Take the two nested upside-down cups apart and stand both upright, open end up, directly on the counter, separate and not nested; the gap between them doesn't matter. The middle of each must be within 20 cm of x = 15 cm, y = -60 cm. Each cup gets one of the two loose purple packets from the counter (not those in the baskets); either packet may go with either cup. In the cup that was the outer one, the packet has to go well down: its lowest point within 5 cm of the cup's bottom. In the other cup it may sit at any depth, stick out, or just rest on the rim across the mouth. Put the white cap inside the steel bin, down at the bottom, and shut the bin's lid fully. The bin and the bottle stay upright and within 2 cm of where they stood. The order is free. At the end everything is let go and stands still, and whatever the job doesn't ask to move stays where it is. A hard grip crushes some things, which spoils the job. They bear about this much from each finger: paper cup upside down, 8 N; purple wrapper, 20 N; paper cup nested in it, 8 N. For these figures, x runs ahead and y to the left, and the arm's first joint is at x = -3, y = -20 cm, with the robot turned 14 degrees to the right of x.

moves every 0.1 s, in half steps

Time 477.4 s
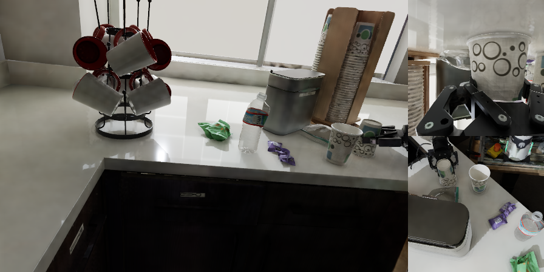C525 R646585462416534542456501410067e652468381

R499420494
R495416491
R491430489
R490446485
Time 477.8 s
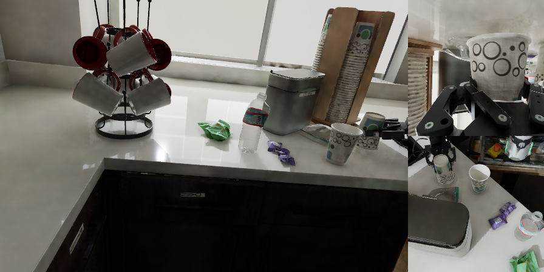C525 R647579464416535542456502410067e652465377

R489460483
R488466482
R487468480495502503500
R489468483
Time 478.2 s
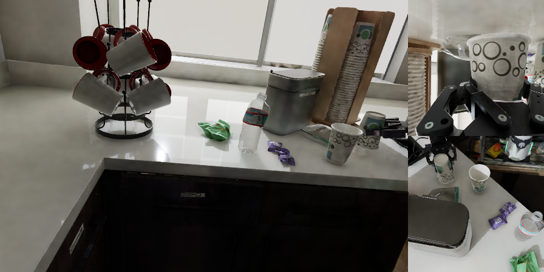C525 R646578462416535541456500410067e652464375

R492468490
R495472496
R500480500
R501490502
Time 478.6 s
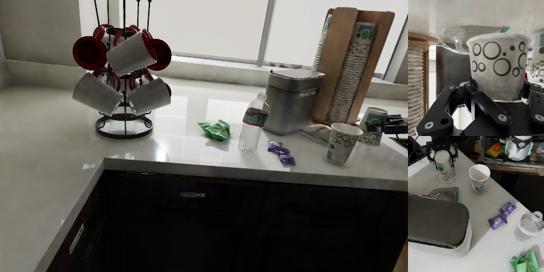C525 R646574461416535542455500411067e652462371

hold
R502506503
R502508503
R502508503
R502508503
R502508503
R502508503
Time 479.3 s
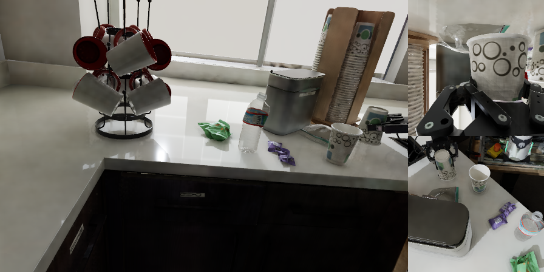C525 R646574461416534542455500411067e652462370

R500508504
R500506504
R501502506
R501500506
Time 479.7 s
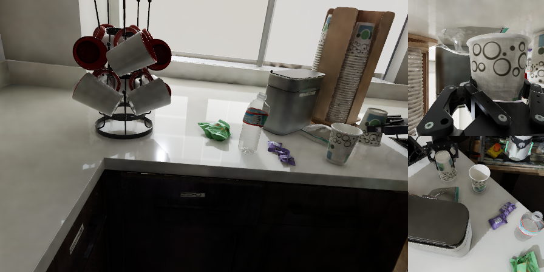C525 R646575461416535542455499411067e652462371

R501498506
R500498504
hold
hold
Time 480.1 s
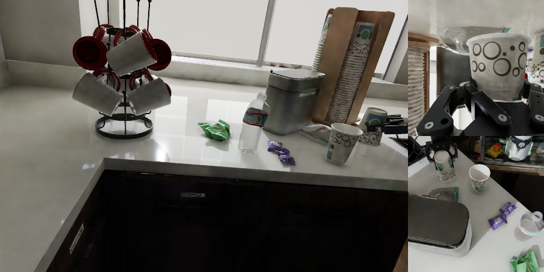C525 R646575462416535542455500411067e652462371

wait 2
R500494500492502507500
R500490500483506511500
R498482501460516527500
R498474501440522540500
R497468504423528550500
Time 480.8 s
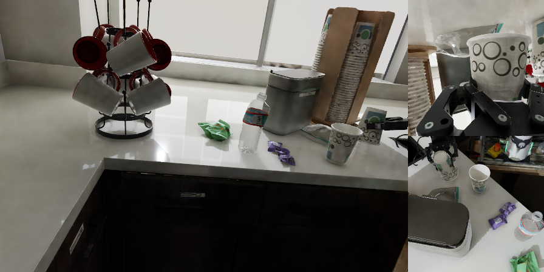C525 R645574462415534541450478416067e652462371

R500468504414532555500
R502470503408532556500
R502472503404532558500
R499474503402532559500
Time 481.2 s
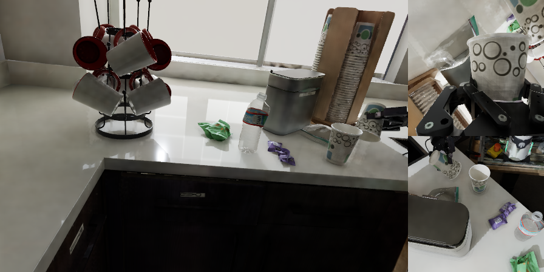C525 R644570462414530540451433444067e652463372

R499476503401530557500
R498478501400528558500
R498478501400526558500
R498480501398526559500
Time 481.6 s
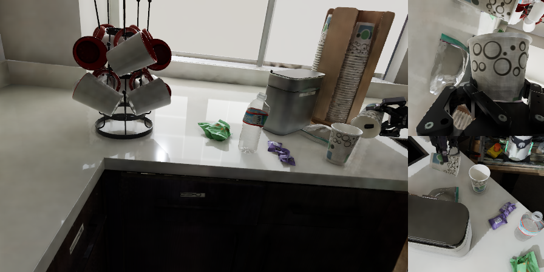C525 R643568463412526539468406491067e652463373

R497482499395524558500
R496486497393524559500
R495488496393522559500
R494494494391522559500
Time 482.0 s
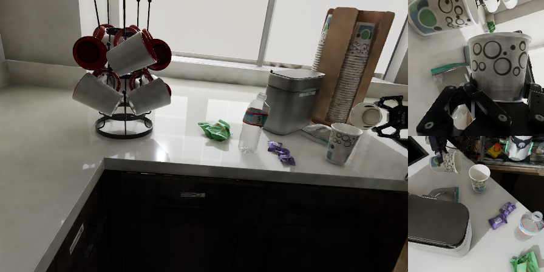C525 R641567462410521537496409542067e652464375

R493498492389522559500
R492512493386520559500
R491522491383520558500
R492546490384518555500
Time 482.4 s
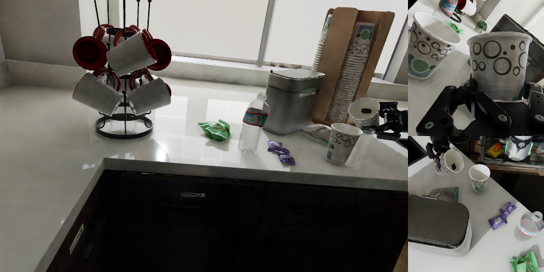C525 R639570461408517536522447582067e652466379

R495566491386518550500
R502574492408512540500
R510574494430508530500
R522556495456506520500
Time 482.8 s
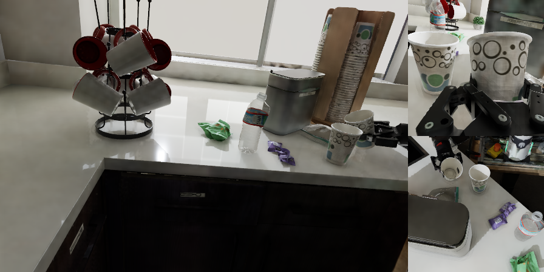C525 R638581459408517535533489594067e652472386

R531540494473504513500
R539520492484502509500
R543508490488502507500
R548510487489502501500
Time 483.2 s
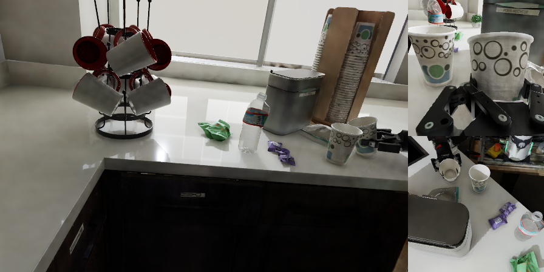C525 R643585459408517535535495594067e654475391

R548512480487500498500
R545514477486498496500
R538514479488498495500
R530508483489498497500
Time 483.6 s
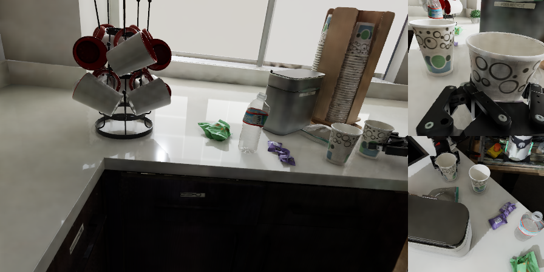C525 R648588457409520536536496593067e656476391

R522506486489498497500
R515504490490498499500
R510502490490498499500
R509502491490498499500
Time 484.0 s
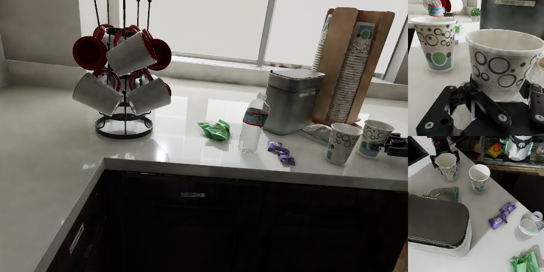C525 R650588456409521535535496594067e656477391

R509502491491500500500
R509502491491500500500
R508500493493500499500
R507500496
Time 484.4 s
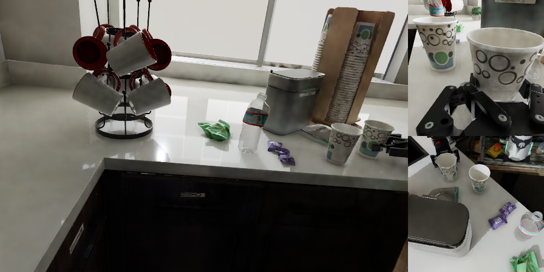C525 R651589455409522534535499594067e656477391

hold
hold
hold
hold
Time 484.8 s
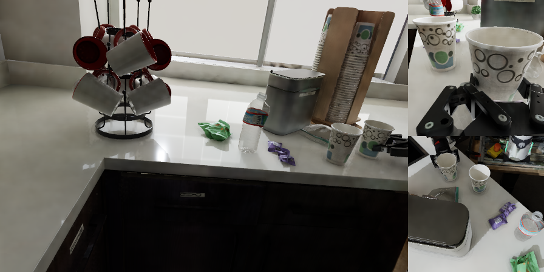C525 R651589455409522534535500594067e656477391

hold
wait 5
R498496501500500500522
R498498501500500500522
R498498501500500500519
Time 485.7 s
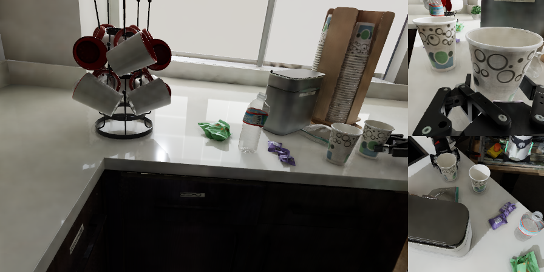C525 R651589455409522534535500594083e656477391

R497498499500500500510
hold
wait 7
R509496495
R518492492
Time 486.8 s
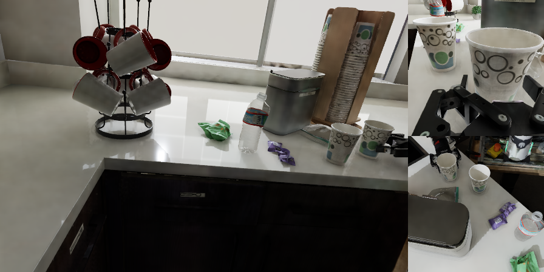C525 R651588455409523533534500594088e657476391

R544482485
R568472478
R574446477504494500500
R571422479508486498500
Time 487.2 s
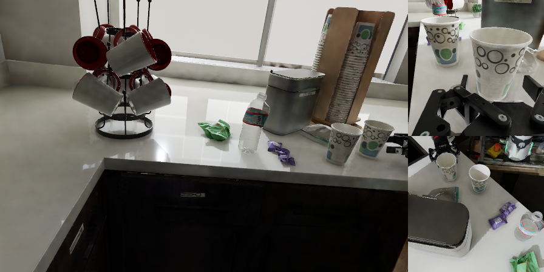C525 R659586451409524533534499594088e659475388

R533384486517466490500
R499358494523450483500
R451352498528436473470
R417356498531428465470
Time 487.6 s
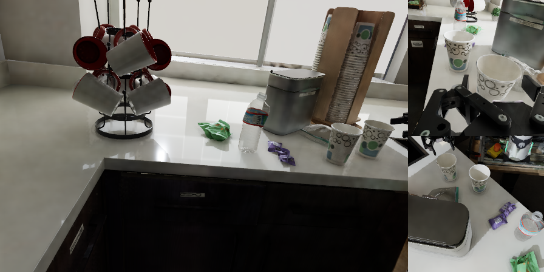C525 R659568450406531515511487599081e657468380

R380384494533424456472
R357414490534422449482
R340452484536426446491
R329476476538428445500
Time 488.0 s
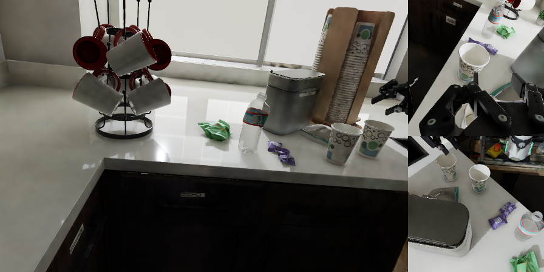C525 R639554449418556486467473590058e649460365

R325504465539432446500
R323522454540436448500
R328542447541438450500
R334554441540440453500
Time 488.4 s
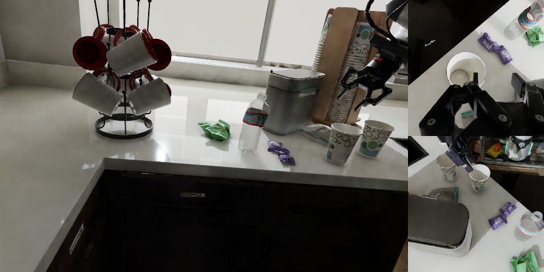C525 R612556446445581478431472567058e645455350

R341570437541440454500
R348580433541440454500
R362596433543438453500
R372606434543436453500
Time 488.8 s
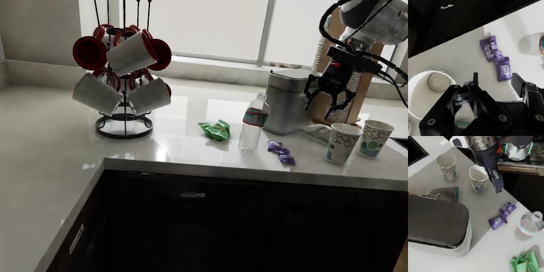C525 R588566439474596488409480535058e642454343

R399612442540438457500
R422616450535442460500
R456602467523454467500
R479590479513466474500
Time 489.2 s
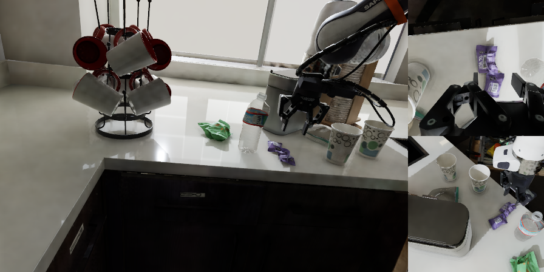C525 R574578432495600505400494505058e637455343

R498566492502480483500
R505546497497490490500
R508534498494496494500
R507528496493498495500
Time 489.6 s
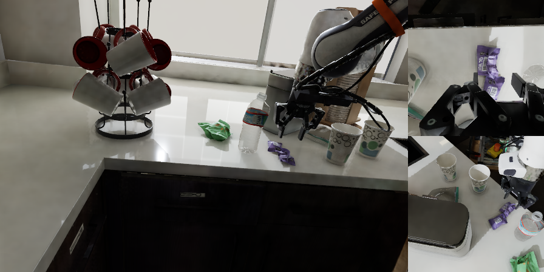C525 R573582432498600508400498500058e635455345

R509526495493498495500
R508528493493498495500
R508526493493498495500
R505518497494498497500
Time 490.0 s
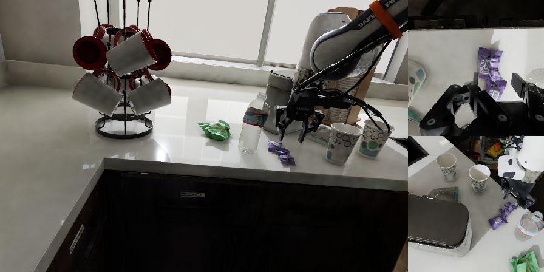C525 R574584431499600506400499499058e634455346

R503510498
hold
R497494502
R495492503
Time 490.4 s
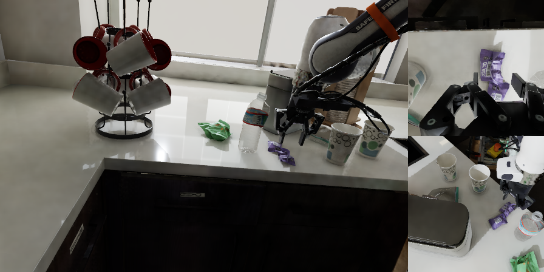C525 R574586431500600505400500499058e634455348

R498494501
hold
hold
hold
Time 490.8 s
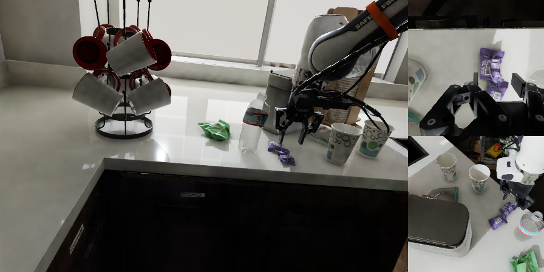C525 R574585432500600505400500498058e634455348

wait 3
R499506498
R497514499
R496534497500502500500
R496552497
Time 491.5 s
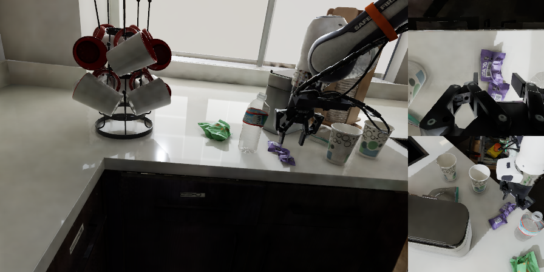C525 R575587431501600504400501498058e633456349

R496566500501504502500
R496574505
R496568505504504503500
R497558504504504503500
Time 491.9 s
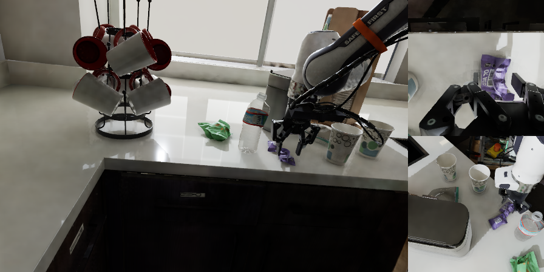C525 R574595431501600502400501498058e629457354

R497540504505504502500
R497526504505504502500
R498514505506504503500
R498508505508504502500
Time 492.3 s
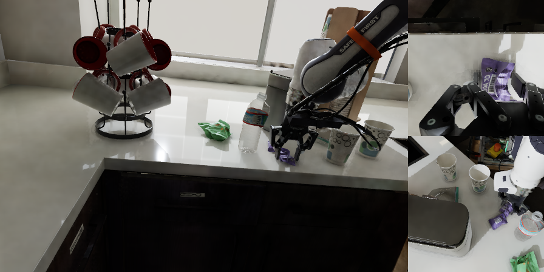C525 R574599431501600502400501498058e627458357

R498504505508504502500
R497504504505504502500
R499506503505504502500
R499506503505504502500
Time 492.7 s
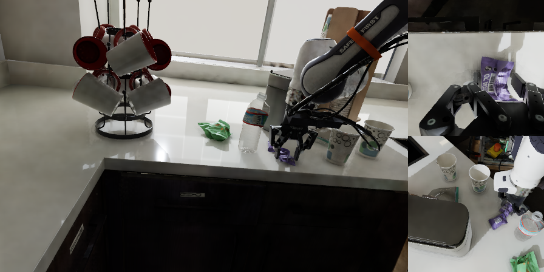C525 R574599431501600503400501499058e627458357

R499506503505504502500
R502506499
hold
hold
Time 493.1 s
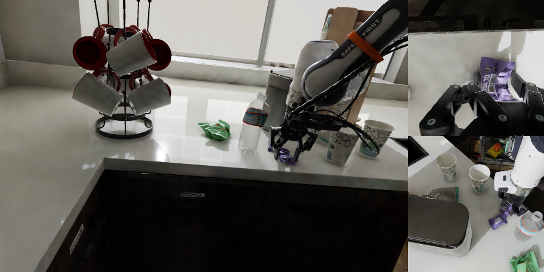C525 R574600431500600505400500500058e627458357

hold
hold
hold
R500498500500500500486
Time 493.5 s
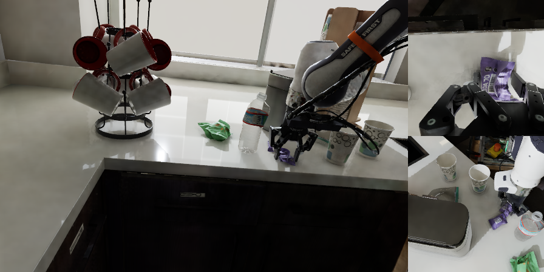C525 R574600432500600505400500500057e627458357

R500498500500500500486
R500498500500500500489
R503496496
R503496496
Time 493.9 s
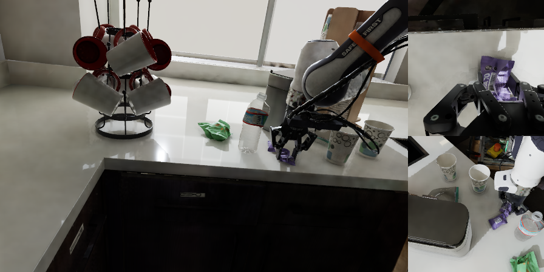C525 R574599432500600505400500500045e628458357

R503496496
R503496496
R503496496
R503496496
R503496496
R503496496
R503486496
R501476497
R503446498502502499500
R505420497
R517386502510512494500
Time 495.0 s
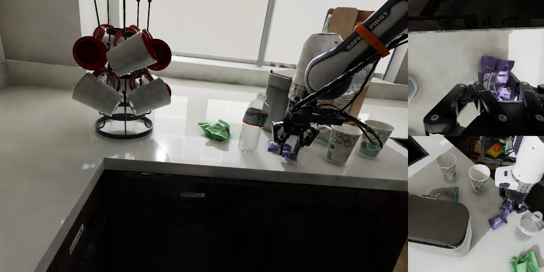C525 R575594432500600506400500501045e631457352

R529364507517518490500
R558352518525530484500
R585352526528540480500
R621366536529548475500
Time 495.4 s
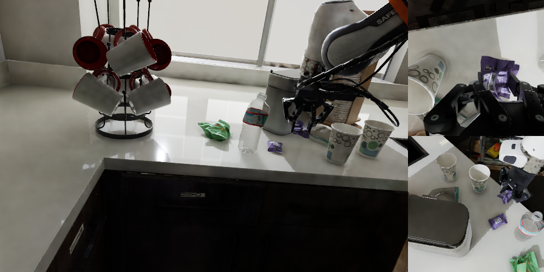C525 R583574435509598517402506516045e639454339

R643382544528554473500
R658406549527556471500
R664422553527558471500
R667440554528558473500
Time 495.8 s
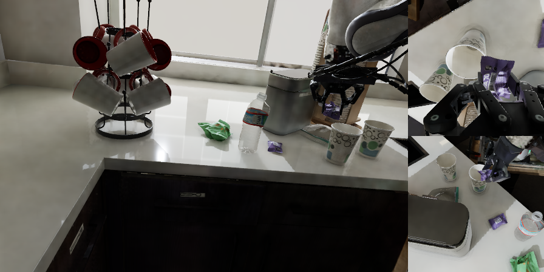C525 R607560442529592526412515545045e643455328

R668450555528560476500
R670462554529562477500
R672472553529562477500
R668484551530564481500
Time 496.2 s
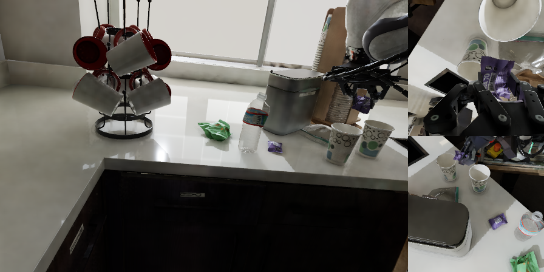C525 R634554449548583528433514573045e642455327

R661496550531564483500
R632514543528558489500
R605526540524552494500
R563528536518540499500
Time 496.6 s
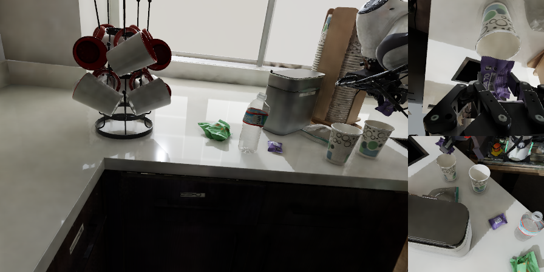C525 R655555452560576524458504591045e640455330

R535526533513528502500
R513516532508514502500
R503510530503506501500
R499504528
